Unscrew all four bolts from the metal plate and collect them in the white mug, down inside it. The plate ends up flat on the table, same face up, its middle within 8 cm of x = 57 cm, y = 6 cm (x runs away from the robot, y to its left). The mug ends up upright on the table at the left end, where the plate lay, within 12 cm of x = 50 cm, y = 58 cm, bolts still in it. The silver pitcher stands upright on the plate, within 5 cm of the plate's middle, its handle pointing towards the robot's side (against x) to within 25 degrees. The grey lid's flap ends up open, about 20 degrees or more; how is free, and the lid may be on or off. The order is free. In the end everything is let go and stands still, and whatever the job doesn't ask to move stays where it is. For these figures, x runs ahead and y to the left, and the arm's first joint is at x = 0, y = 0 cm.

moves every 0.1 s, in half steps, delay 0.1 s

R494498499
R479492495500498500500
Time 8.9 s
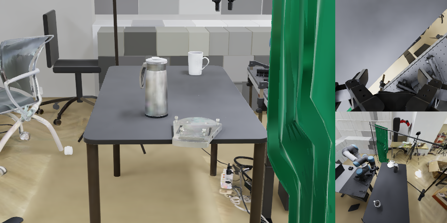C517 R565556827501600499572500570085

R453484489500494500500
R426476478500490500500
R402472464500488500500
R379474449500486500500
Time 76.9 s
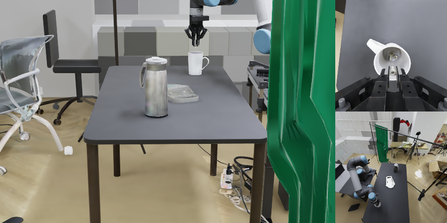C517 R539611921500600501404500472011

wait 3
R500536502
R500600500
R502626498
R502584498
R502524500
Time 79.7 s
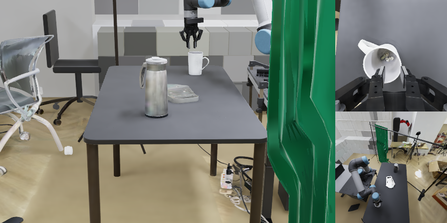C517 R534614920505600501404505472028

R500506500
R500504500
R500504500
R500504500
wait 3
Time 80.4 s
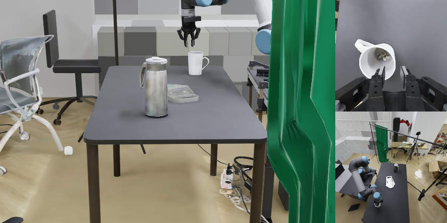C517 R530612919506600502404506472028

hold
R500534500
R498596500
R500622498
R500584498
R502526498
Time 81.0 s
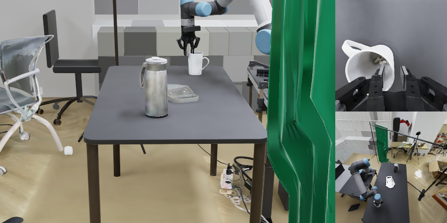C517 R530626919506600502404506472028

hold
hold
hold
R502500498500500500472
R502500498500500500472
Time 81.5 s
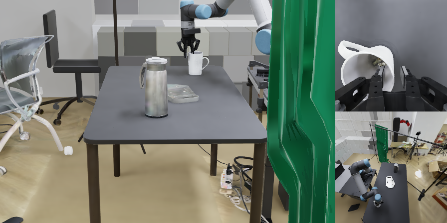C517 R530628919506600502404506472027

R500500498500500500474
R500498500500500500488
R500498500500500500494
R500498500500500500494
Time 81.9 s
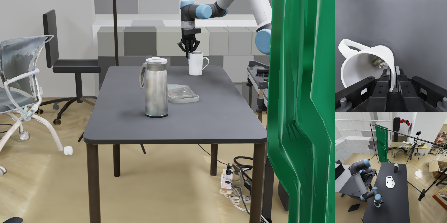C517 R530628918506600502404506472006

R500498502500500500494
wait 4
R500486500
R500472500
R496450471
R491440444
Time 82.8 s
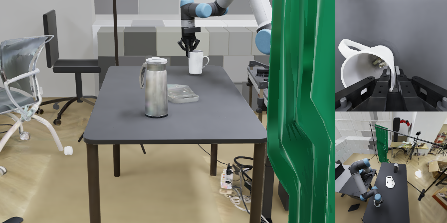C517 R530625918506600501404506472006

R488432419
R489434417
R493458444
R496482475
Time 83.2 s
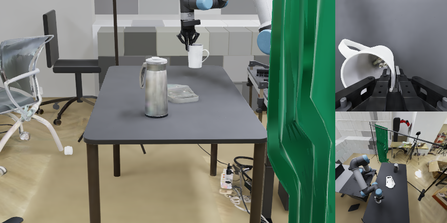C517 R529615907506600501404506472006

hold
hold
hold
R492500487
R474500457500494500494
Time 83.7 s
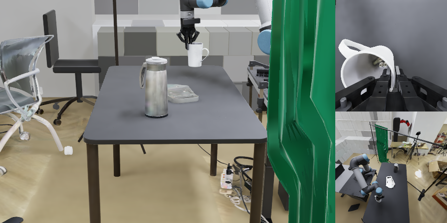C517 R529613904506600502404506472006

R450500409500488500494
R429500359500482500494
R416500313500478500494
R416498272500474500494
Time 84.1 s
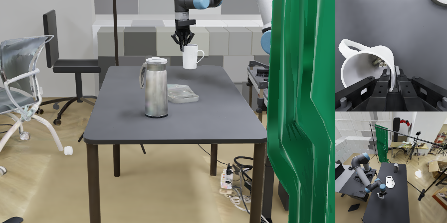C517 R519613886506600502407506464006

R428498238500470500494
R450498211500468500494
R477500195500466500494
R504498189500464502494
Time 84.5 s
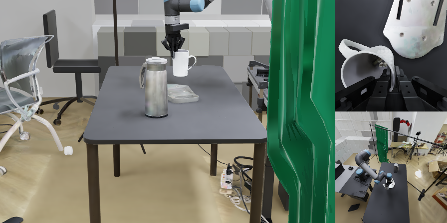C517 R507613838506600503415507448006

R534498194500464502494
R562498208500466500494
R585498232500468500494
R600498265500470500494
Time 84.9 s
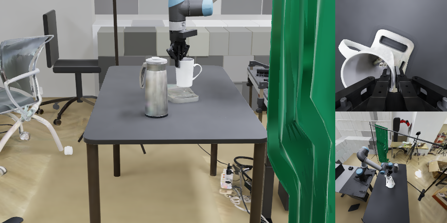C517 R512613790505600504427506432006

R604498302500474500494
R596498341500480500494
R577498385500484500494
R549500431500490500494
